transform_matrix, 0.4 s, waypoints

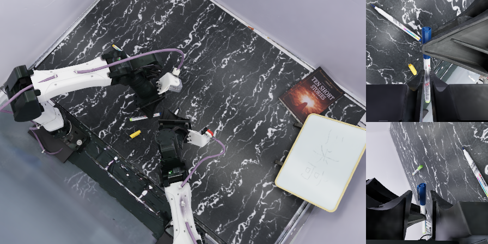R 273 23 141, 73 44 -53, -36 -42 -83, 32. L 241 68 143, -7 -64 -77, -53 -63 57, 9. Camera 159 -132 1101, 13 11 -99, 64 -77 0
right matrix: 0.588 -0.357 0.726 0.273 -0.795 -0.423 0.436 0.023 0.151 -0.833 -0.532 0.141; gripper: 0.032
left matrix: 0.847 -0.527 -0.066 0.241 -0.442 -0.630 -0.639 0.068 0.295 0.571 -0.766 0.143; gripper: 0.009

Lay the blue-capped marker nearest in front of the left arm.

right matrix: 0.641 -0.308 0.702 0.266 -0.734 -0.513 0.445 -0.003 0.224 -0.801 -0.556 0.158
left matrix: 0.803 -0.590 -0.085 0.222 -0.512 -0.611 -0.604 0.096 0.304 0.528 -0.793 0.139; gripper: 0.000
